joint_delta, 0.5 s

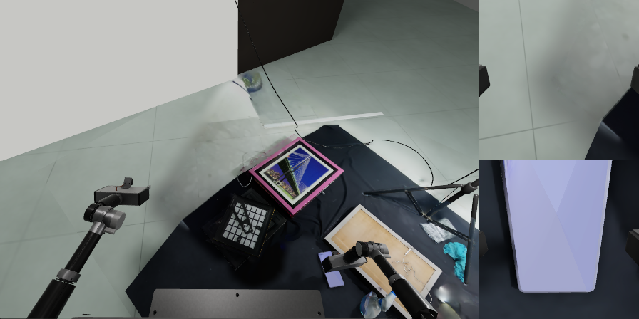R joints 109 -74 -107 -35 25 52 -14, 403 -438 47, 1 -1 -100, 16 -99 1, 82. L joints -81 -89 103 -100 14 47 -16, 634 409 364, 72 1 -70, -2 -100 -3, 82. Torso joints 227. Base. Camera 147 0 1163, 62 0 -78, 0 -100 1

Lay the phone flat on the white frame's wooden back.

R511494499531503483490501 B500500500
